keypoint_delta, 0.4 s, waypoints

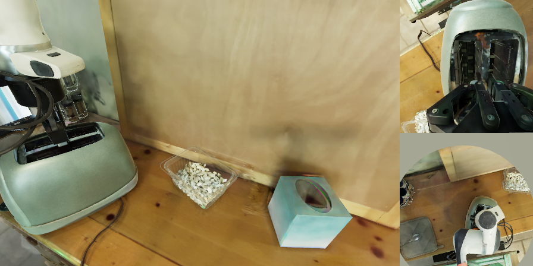R -297 280 333, -1 100 -1, -62 0 78, 14. Camera 466, 3 56 82, 100 -5 0

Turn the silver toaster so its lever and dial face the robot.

R506499518498499518505499484
